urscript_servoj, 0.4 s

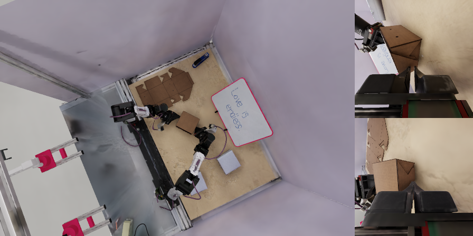R joints 30 123 76 2 -29 20, 393 29 35, 30 73 -62, 47 -68 -57, 0. L joints -13 85 15 30 34 114, 303 163 40, 49 -69 -53, -34 42 -84, 12. Camera 236 43 1490, 4 8 -100, 89 -45 0
servoj([0.5226, 2.1384, 1.3339, 0.0357, -0.4984, 0.3535]) # right
rq_move(255) # right
servoj([-0.2217, 1.4784, 0.2623, 0.5221, 0.5918, 1.9860]) # left
rq_move(221) # left

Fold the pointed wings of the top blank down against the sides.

servoj([0.4535, 2.1676, 1.2250, 0.3044, -0.6920, 0.3911]) # right
servoj([-0.1437, 1.4345, 0.1459, 0.6610, 0.7158, 2.0237]) # left
rq_move(147) # left
